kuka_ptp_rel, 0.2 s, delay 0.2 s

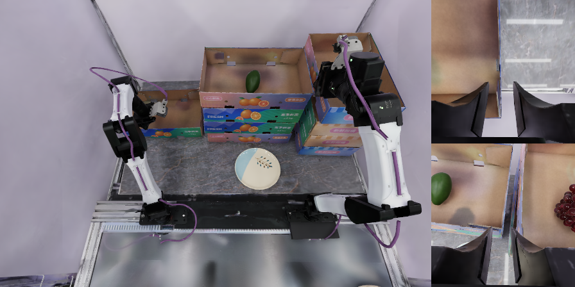R joints 8 73 104 -55 7 1, 325 -273 434, 91 3 -40, 4 -100 2, 29. L joints 15 124 117 -87 14 106, 401 400 133, -1 -26 -97, -100 1 1, 36. Camera -180 47 955, 49 3 -87, -1 -100 -5

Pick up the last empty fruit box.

R: PTP_REL {A1 7.86, A2 -2.61, A3 -5.14, A4 0.06, A5 6.25, A6 4.81}
R: GRIP(29.9)
L: GRIP(36.0)
